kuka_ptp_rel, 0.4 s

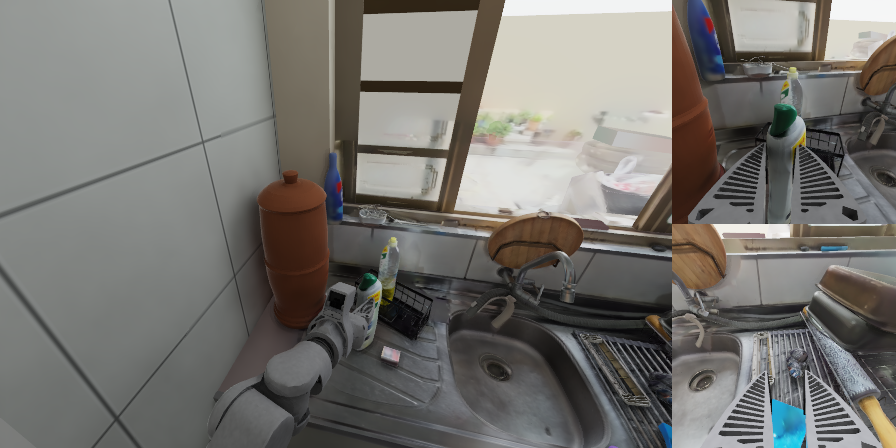R joints -108 -26 58 -109 48 -27 18, 313 -708 149, 79 -28 -55, -33 -94 0, 43. L joints 65 11 28 -133 -5 45 7, 552 -44 201, 85 -40 -35, -42 -91 0, 35. Base. Camera 58 25 700, 87 -1 -50, 0 -100 0

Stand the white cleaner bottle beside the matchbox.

R: GRIP(43.7)
L: PTP_REL {A1 0.24, A2 0.24, A3 0.09, A4 0.24, A5 0.19, A6 -0.59, A7 -0.10}
L: GRIP(65.2)
